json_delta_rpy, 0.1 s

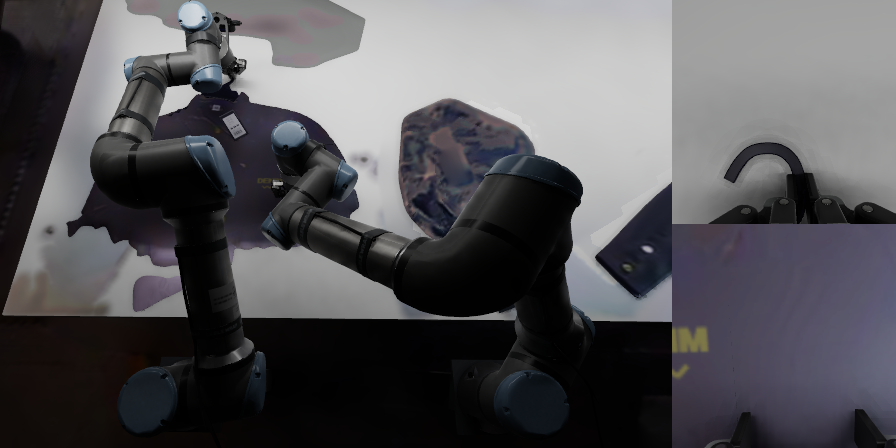R 497 106 12, 0 0 -100, -1 -100 0, 70. L 925 344 19, 30 -2 -95, -5 -100 0, 9. Camera 64 5 978, 35 1 -94, 1 -100 0

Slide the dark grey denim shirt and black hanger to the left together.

{"right": {"position": {"x": 0.0, "y": 0.7, "z": 0.0}}, "left": {"position": {"x": 0.0, "y": 0.9, "z": -0.2}, "grip": 0.05}}
